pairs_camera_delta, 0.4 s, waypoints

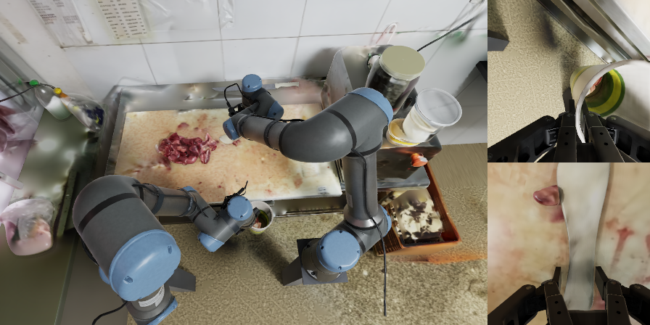R 35 -150 1255, 2 46 89, -39 -81 43, 45. L 20 253 1107, 10 37 92, 72 -67 19, 8. Camera 1058, -1 -46 -89

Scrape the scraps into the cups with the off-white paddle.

R: position x=+10 y=+21 z=-14 rotation rx=-0.1 ry=+0.5 rz=+1.4 grip=-39 | L: position x=+1 y=+0 z=+0 rotation rx=+0.0 ry=+0.0 rz=+0.0 grip=-8
